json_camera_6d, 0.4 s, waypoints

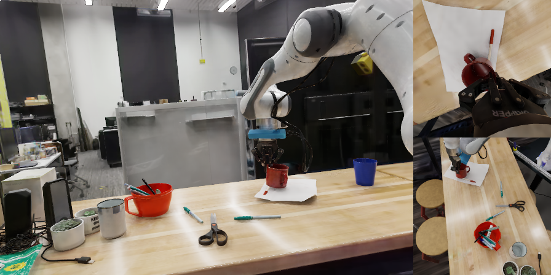R 251 131 1085, 5 99 12, -94 1 34, 7. Camera 354, -7 -99 -12
{"arm": {"position": [0.251, 0.131, 1.085], "rotation": [-0.335, 0.128, -0.934, -0.941, 0.006, 0.338], "gripper": 0.007}}

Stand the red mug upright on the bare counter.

{"arm": {"position": [0.208, 0.086, 1.052], "rotation": [-0.200, 0.132, -0.971, -0.976, 0.059, 0.209], "gripper": 0.000}}
